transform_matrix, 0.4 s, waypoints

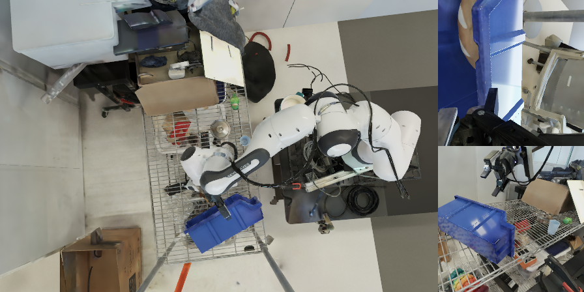R 611 229 215, -38 68 -63, -28 56 78, 88. Camera 633 78 1524, 0 -9 -100, -100 4 0
matrix: -0.884 -0.278 -0.376 0.611 -0.467 0.563 0.682 0.229 0.022 0.778 -0.627 0.215; gripper: 0.088

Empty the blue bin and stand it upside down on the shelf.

matrix: -0.893 -0.398 -0.212 0.540 -0.449 0.818 0.358 0.225 0.031 0.415 -0.909 0.201
